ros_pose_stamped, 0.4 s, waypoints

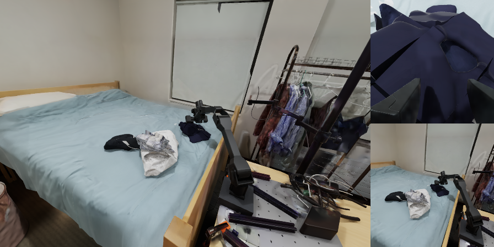R 423 -503 133, 45 -54 -72, -76 -65 1, 36. Camera 77 513 599, 35 -84 -41, -90 -43 9
pose: {position: {x: 0.4235, y: -0.5029, z: 0.1325}, orientation: {x: 0.840, y: -0.389, z: 0.341, w: 0.162}}
gripper: {position: 0.0360}

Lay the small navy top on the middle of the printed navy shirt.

pose: {position: {x: 0.4220, y: -0.5012, z: 0.1432}, orientation: {x: 0.841, y: -0.388, z: 0.342, w: 0.160}}
gripper: {position: 0.0359}
